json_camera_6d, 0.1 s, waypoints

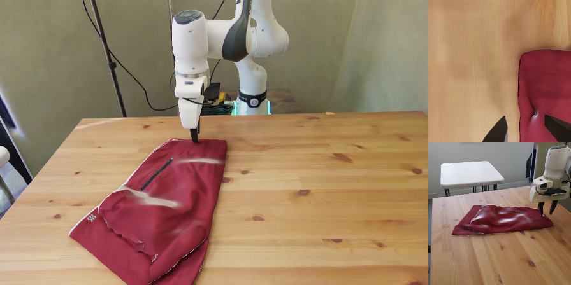R -53 -24 847, 2 81 58, -8 58 -81, 50. Camera 488, -4 -82 -57
{"arm": {"position": [-0.053, -0.024, 0.847], "rotation": [0.997, 0.026, -0.074, -0.075, 0.579, -0.812], "gripper": 0.050}}

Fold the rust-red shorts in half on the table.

{"arm": {"position": [-0.050, -0.015, 0.854], "rotation": [0.995, 0.020, -0.094, -0.088, 0.577, -0.812], "gripper": 0.050}}
